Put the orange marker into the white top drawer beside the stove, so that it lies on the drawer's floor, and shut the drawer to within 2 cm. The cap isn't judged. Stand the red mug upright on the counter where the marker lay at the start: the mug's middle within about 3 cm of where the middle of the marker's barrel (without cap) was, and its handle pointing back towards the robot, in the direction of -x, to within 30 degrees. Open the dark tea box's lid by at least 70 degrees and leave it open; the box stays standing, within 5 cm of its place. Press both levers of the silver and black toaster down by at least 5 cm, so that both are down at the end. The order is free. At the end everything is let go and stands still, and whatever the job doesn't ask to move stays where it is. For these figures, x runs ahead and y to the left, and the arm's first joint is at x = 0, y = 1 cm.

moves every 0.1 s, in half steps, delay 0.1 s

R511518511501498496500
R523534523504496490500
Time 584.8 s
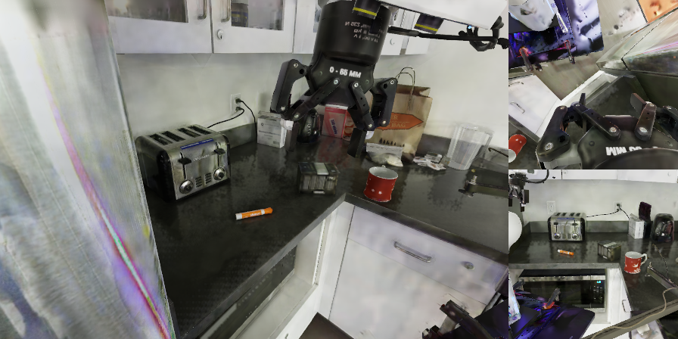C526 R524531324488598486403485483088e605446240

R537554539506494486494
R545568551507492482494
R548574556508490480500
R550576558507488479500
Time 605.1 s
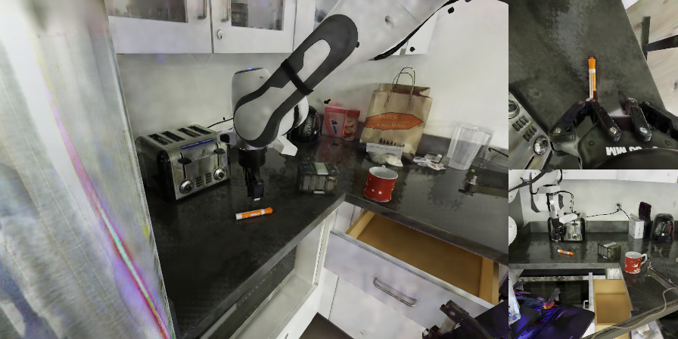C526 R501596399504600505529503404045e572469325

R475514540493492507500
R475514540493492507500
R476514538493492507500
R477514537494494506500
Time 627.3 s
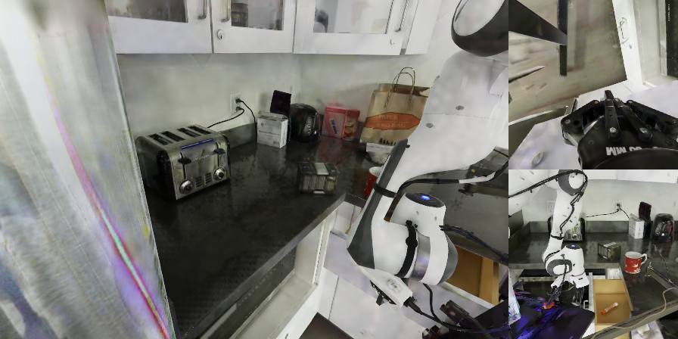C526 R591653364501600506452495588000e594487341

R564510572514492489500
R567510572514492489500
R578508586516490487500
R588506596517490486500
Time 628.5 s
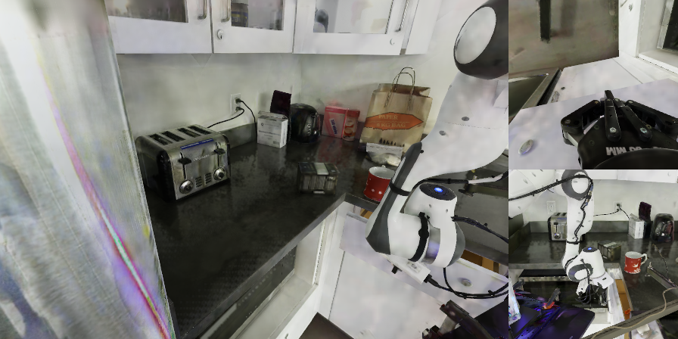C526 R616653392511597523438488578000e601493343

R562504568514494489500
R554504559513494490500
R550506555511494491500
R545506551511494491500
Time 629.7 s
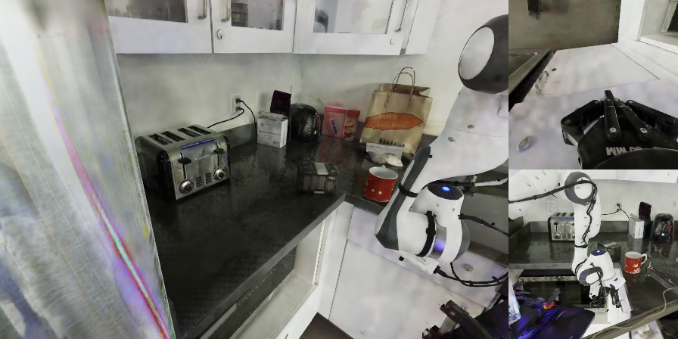C526 R626652403514594531433486573000e605497344

R527506530506498494500
R524504527506498494500
R521504524506498494500
R520504523506500494500
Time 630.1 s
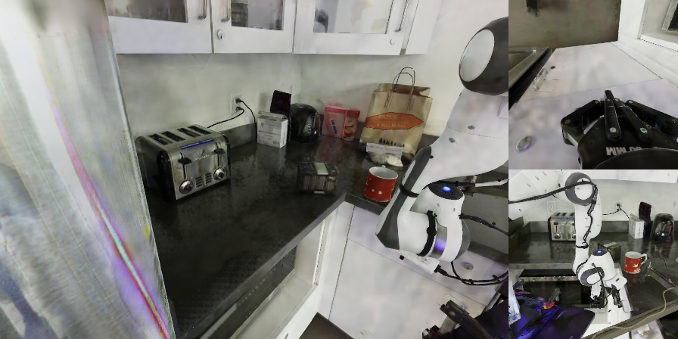C526 R627652404514594531433486573000e606498344

R518504521506500494500
R516504518
R514502517
R513498516
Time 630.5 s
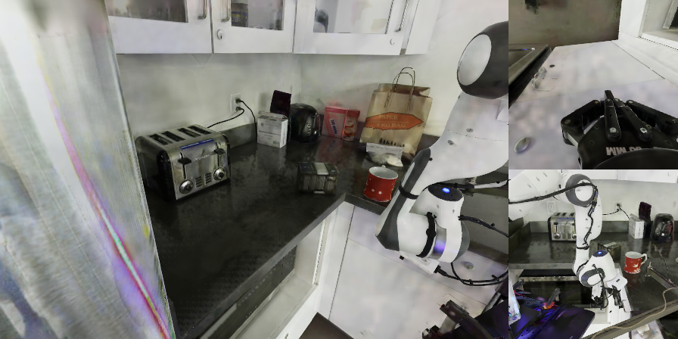C526 R628653404515594532432486572000e606499344

R513496516
R514494514
R514494514
R513494513
R501482499500498500500
R487468484499496501500
R467438462492490503500
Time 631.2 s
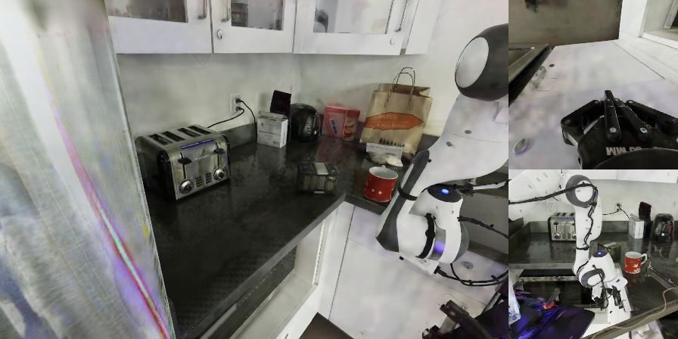C526 R628654405515593532432487572000e605498344

R447406439486486506500
R443366438480484509500
R449384441480488509500
R452370438476486510500
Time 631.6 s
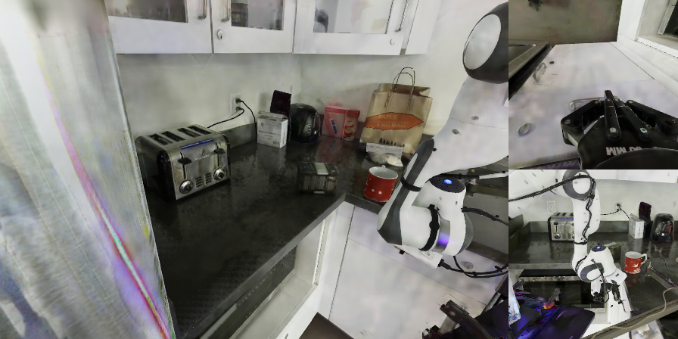C526 R625642405513594532427487567000e604489340

R456364437473486510500
R457352435469484511500
R457338438469482511500
R460378438475486511500
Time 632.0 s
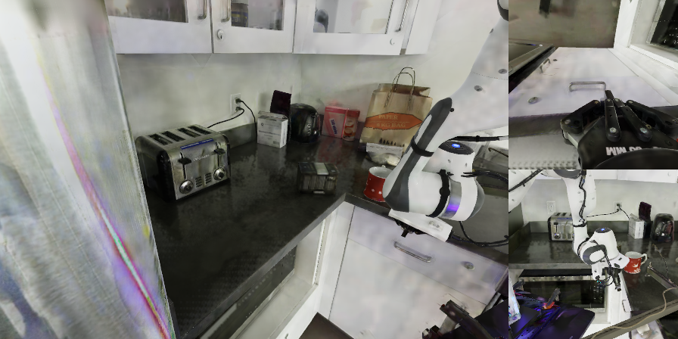C526 R622624405508597524423491563000e602472331

R460378435476486510500
R457380435475484509500
R453370439473482510500
R433362456479480510500
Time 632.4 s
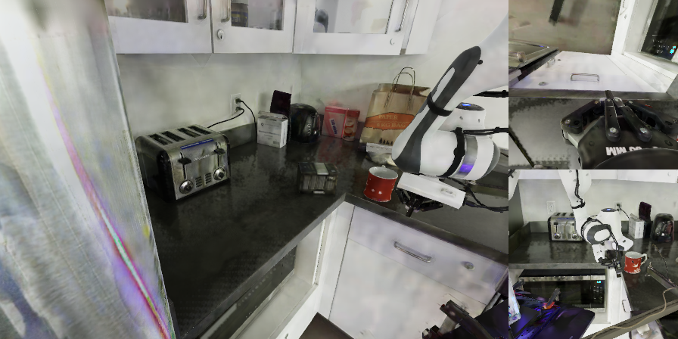C526 R620608405504598519420492559000e600460319

R418360472486478509500
R408390485494478506500
R404420492499480504500
R401448495501482504500
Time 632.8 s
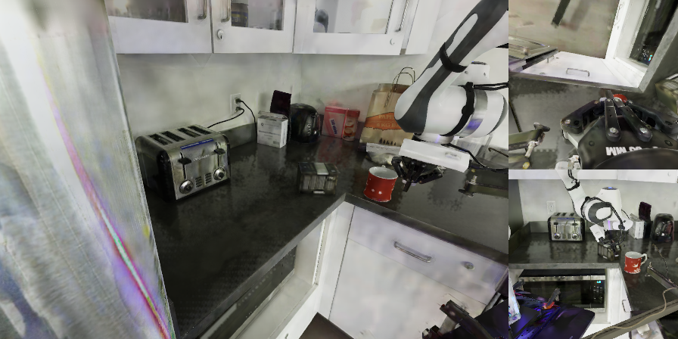C526 R610585408500598519414491550000e597451307

R426476483497488503500
R425488490501488501500
R422490499507490501500
R410490512513488501500
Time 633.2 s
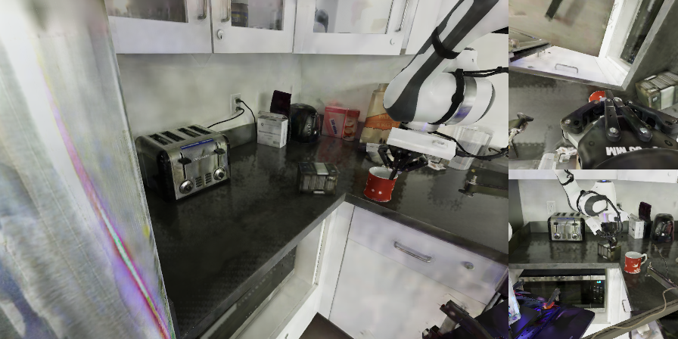C526 R601581412499597523411489544000e595450304

R425494502507492501500
R421502503508492503500
R417508507510492501500
R407510514516492501500
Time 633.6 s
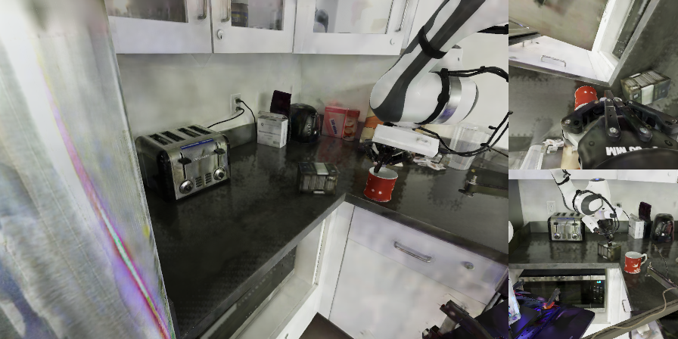C526 R591578418498595532408485537000e592450305

R424516503510494501500
R419530502510494501500
R418538503511494500500
R410544506514492500500
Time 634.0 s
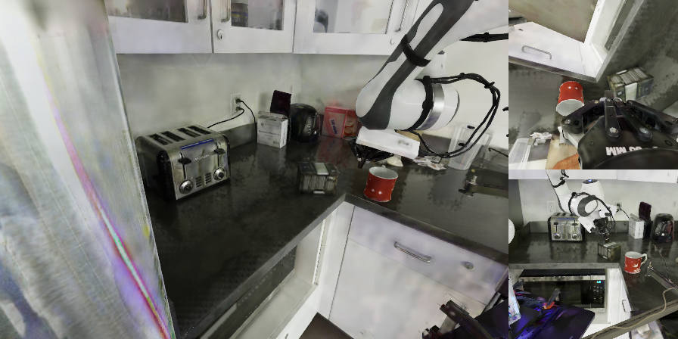C526 R581578423496591541406483531000e589451307

R426542497510496501500
R434546493507496501500
R445544493507496501500
R449542495507496501500
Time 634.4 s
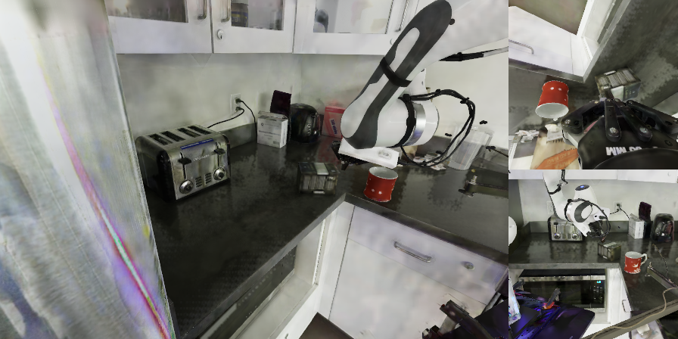C526 R571581425495588547405481526000e586454311

R450540493506498500500
R456538493503498500500
R465532490
R469528489500500503500
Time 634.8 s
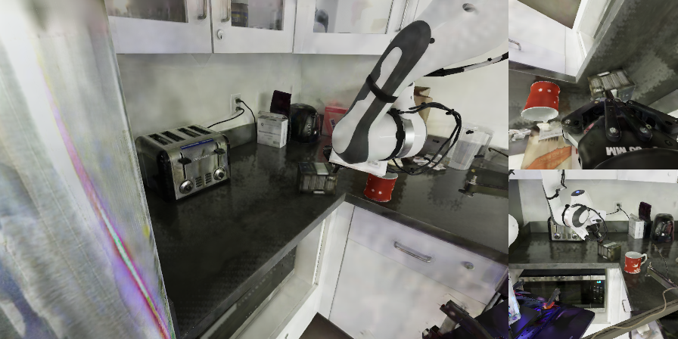C526 R565584427494585552404480522000e582457315

R476526487
R477526486500502503500
R474526486
R472528486500502503500
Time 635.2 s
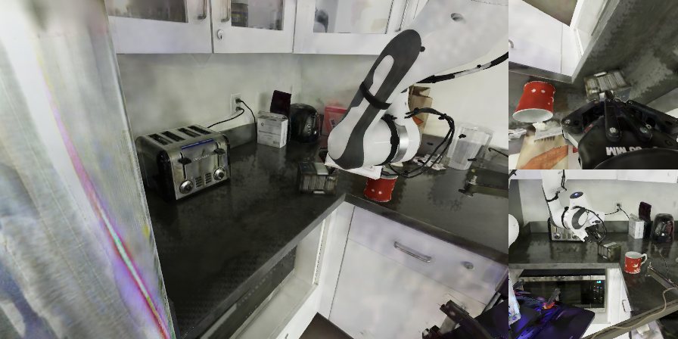C526 R563586428493584554404479520000e580459317

R474526483
R480524483
R486522480
R491518480496504501500
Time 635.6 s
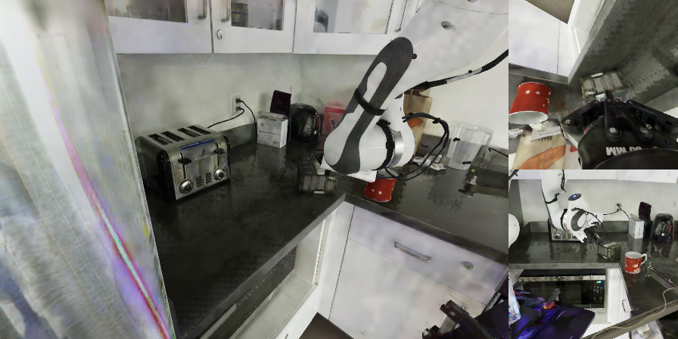C526 R560587429493583555404479518000e578460318

R493516479496504501500
R493516479494504503500
R491518477494504503500
R493516479494504503500
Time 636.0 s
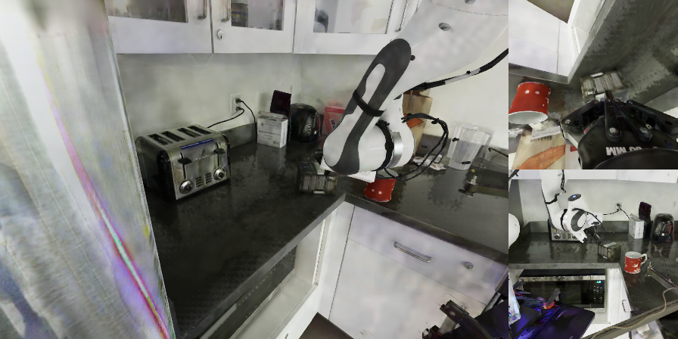C526 R560588429493583556404479519000e578461318

R494512480
R497508483
R501502487
R503498492
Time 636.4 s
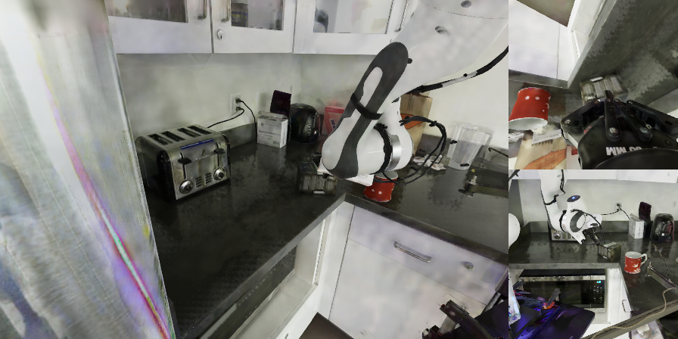C526 R559590427493584554404479520000e577461318

R501496496
R500494497
R500494497
R500494497
R500494497
R500496497
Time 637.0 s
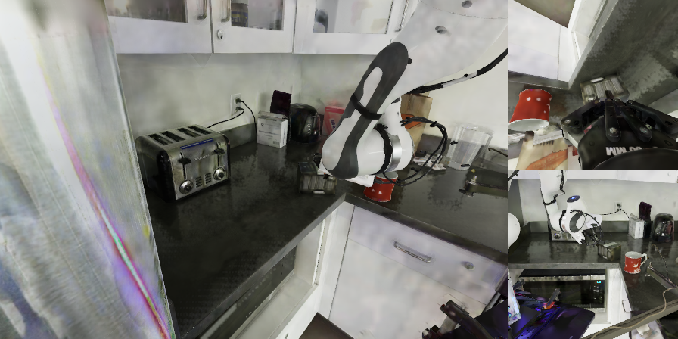C526 R559589427493584554405478521000e577461318

R500498497
hold
hold
hold
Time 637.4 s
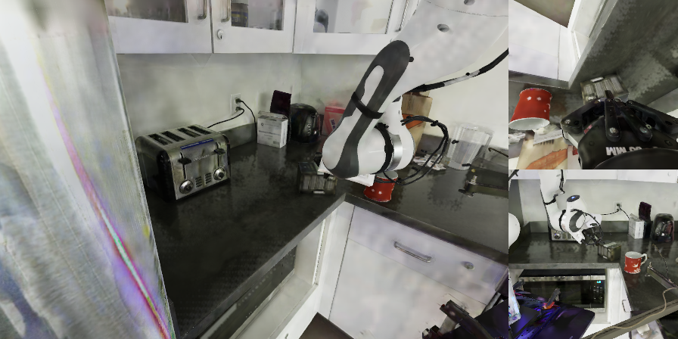C526 R559589427493584554405478521000e577460318

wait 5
R501520510
R503542517
R504568533
R506590548
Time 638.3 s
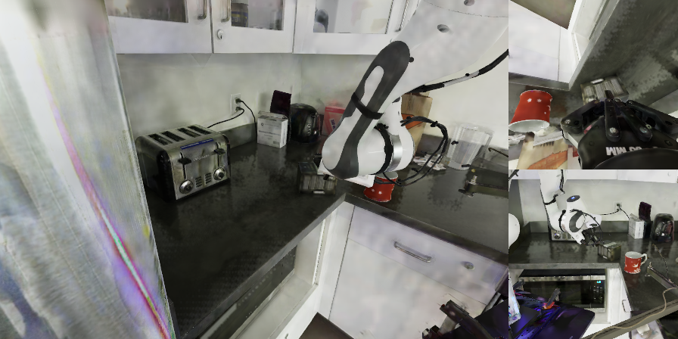C526 R559591426493584553405478521000e577461319

R503580554
R500564565506498500500
R497546571508498500500
R496528572508496500500
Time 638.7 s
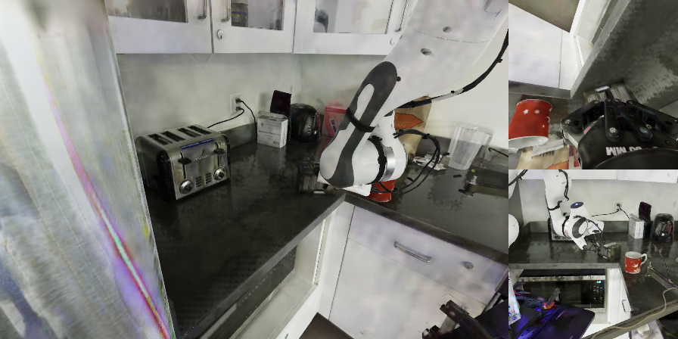C526 R561600430493586551405479523000e577467325

R496518572508496500500
R496502558506496500500
R496490544
R497480531
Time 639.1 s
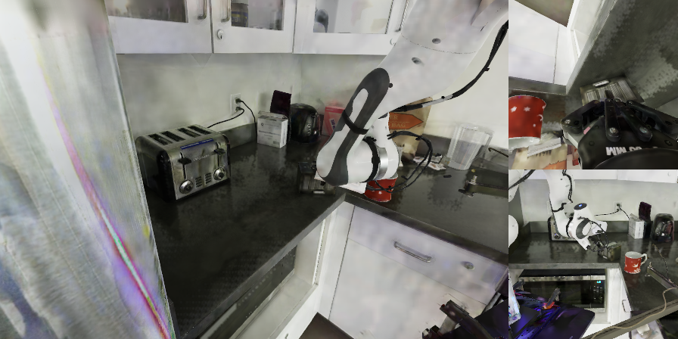C526 R560600436493585553405478522000e578470328

R497472523
R497462520504496499500
R500452520506496500500
R500444534510498499500
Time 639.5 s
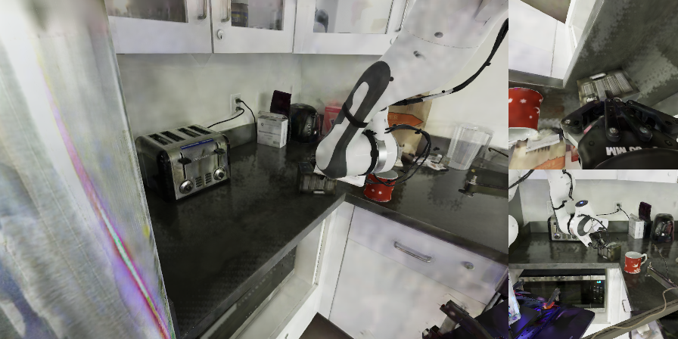C526 R560595439492584554405477521000e578469327

R503442545513498501500
R504446566517498500500
R506454576518498501500
R504470569517496500500
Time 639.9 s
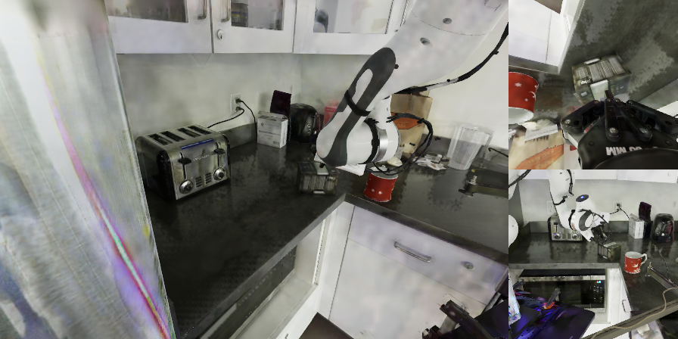C526 R560585445492580560405475520000e580467325

R503484568516496501500
R500496565516496501500
R499502566516496501500
R496506564514498500500
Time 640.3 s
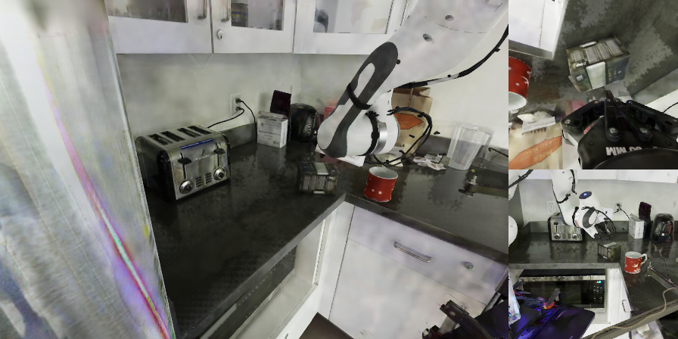C526 R561581451491577563406473519000e581467326

R496510555514498500500
R495512551514496500500
R496512547514496500500
R497512545511498500500
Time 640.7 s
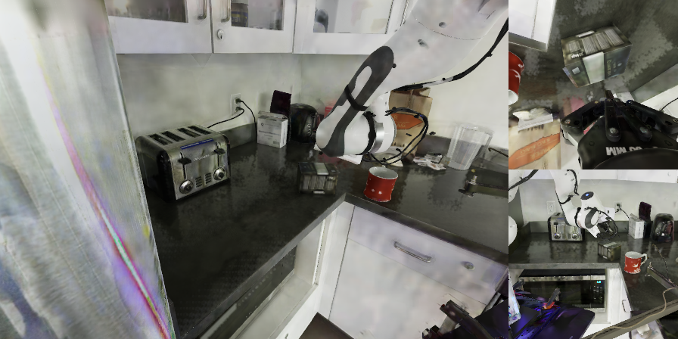C526 R561580456490575566406472518000e581470328

R497512545511498500500
R496510547511496500500
R496510541511496500500
R497512534511496500500
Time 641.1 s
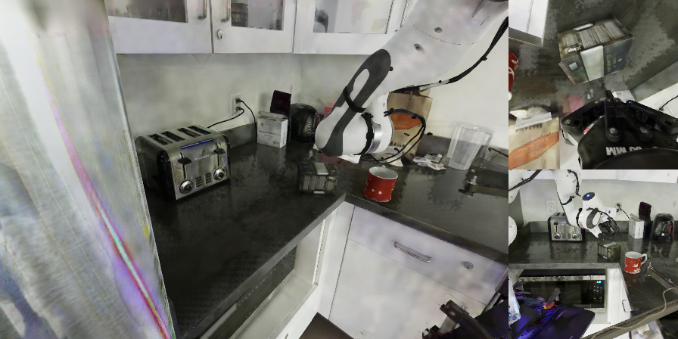C526 R561579459490574567406471518000e581471330

R497514528510498499500
R497514525508498500500
R496514524507498499500
R496512524508498500500
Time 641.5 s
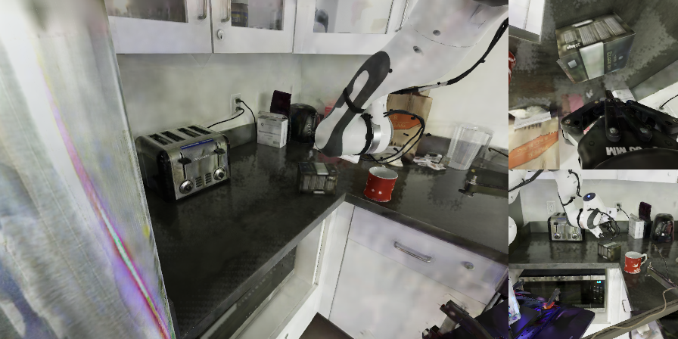C526 R561580460490573568406471517000e581473331

R497514520507498499500
R500512514
R503506508
R503500506
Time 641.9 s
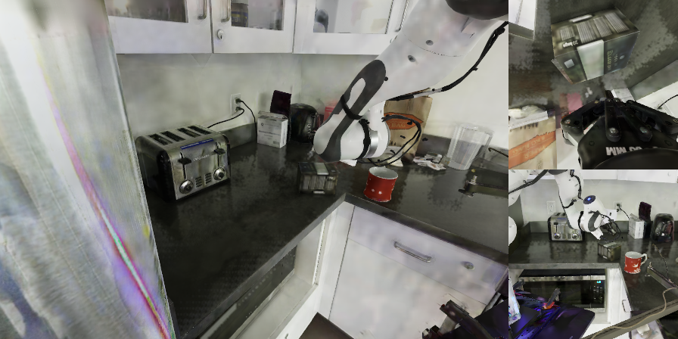C526 R560582463489571570405471515000e581475333

R501494501
R500494497
R500496494
R499498493
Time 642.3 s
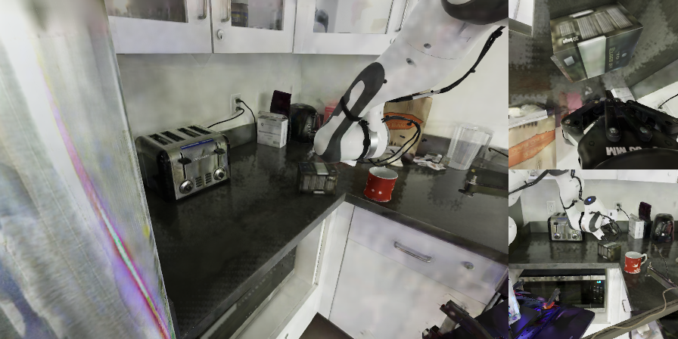C526 R561581464490570570405471515000e581476333

R499498493
R499498493
R499498493
R501498493
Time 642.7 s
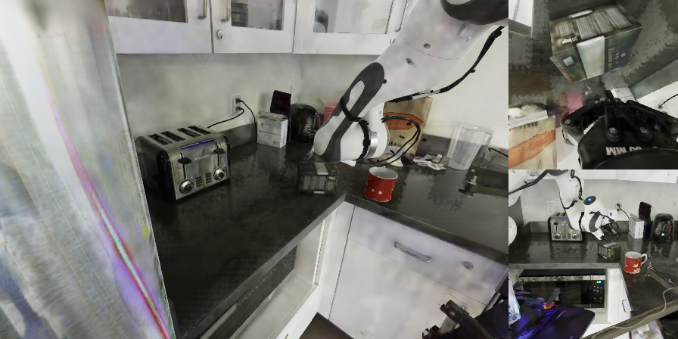C526 R560581464490570570406471515000e581476333

R501498493
R503498494
R501498493
R501498493
R501500493
R501502493
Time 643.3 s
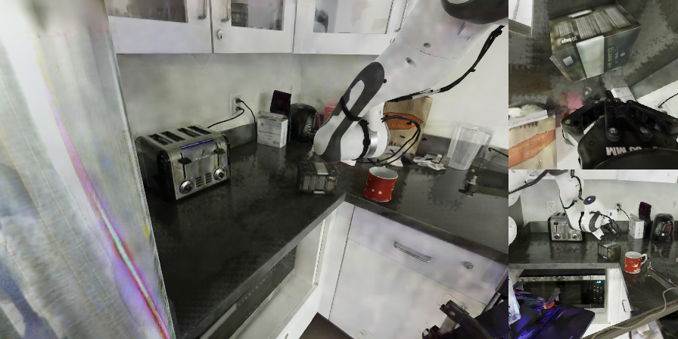C526 R560581463490570570406471515000e581476333

R500502494
hold
hold
hold
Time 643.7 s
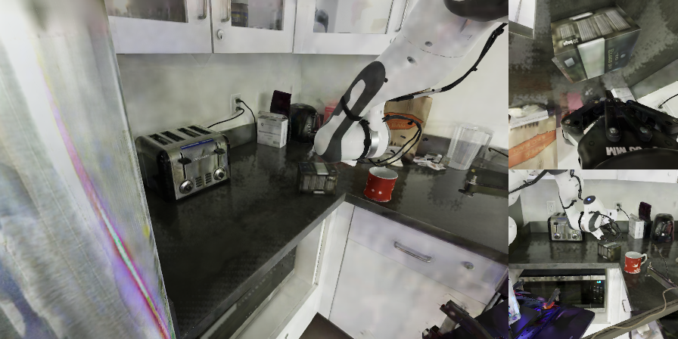C526 R561581463490571570406471515000e581475332

hold
R500500480496500499500
R498502459493500499500
R498500431489500497500
R498498411486500497500
R498496408486500497500
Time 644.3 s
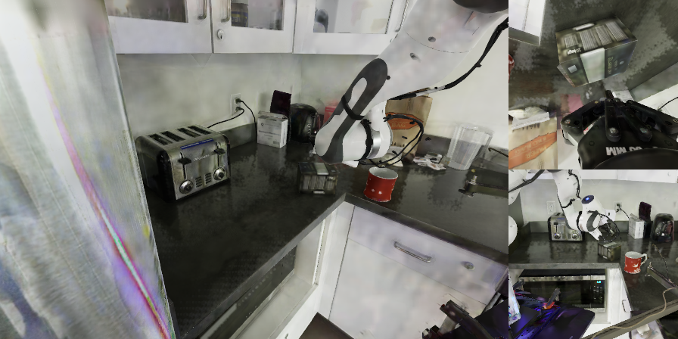C526 R560582456490574567405473516000e580471329

R500496401484502499500
R501500397484502499500
R501502400484502499500
R501512411487502499500
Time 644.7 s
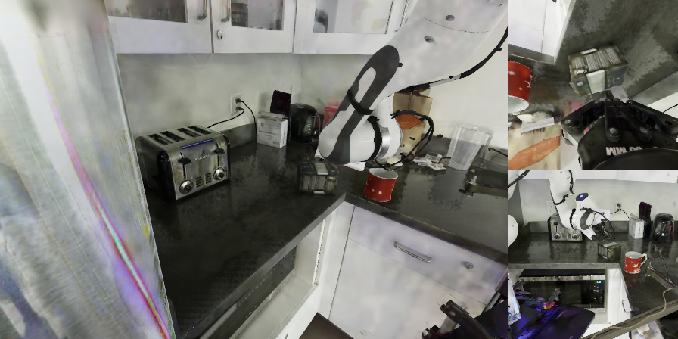C526 R559583444491578562405475517000e579465324

R501516425490502499500
R501518442490502499500
R501518456493502499500
R501514470494502500500
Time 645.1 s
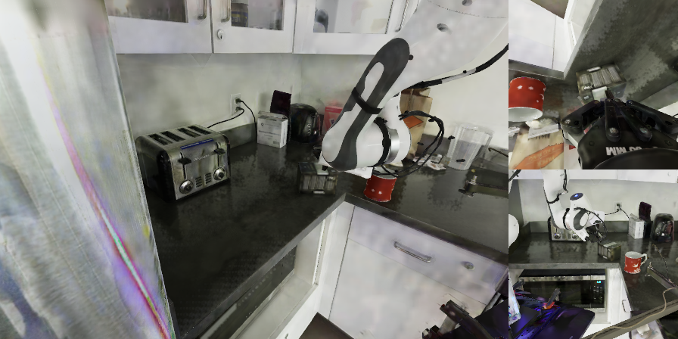C526 R559586432492582556404478518000e579461319

R501508482
R500506486
R499504490499502501500
R497504489
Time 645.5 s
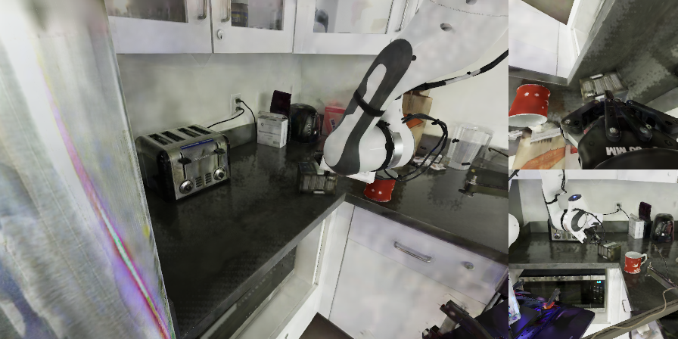C526 R560588429492583555404479519000e578460318

R496504490499502501500
R496504490
R494500494
R494498500
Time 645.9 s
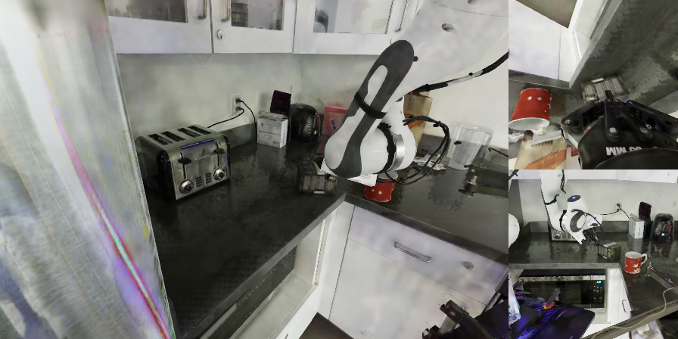C526 R560590426492584553404479519000e578460318

R496494504
R496492507
R497492508
R497494508
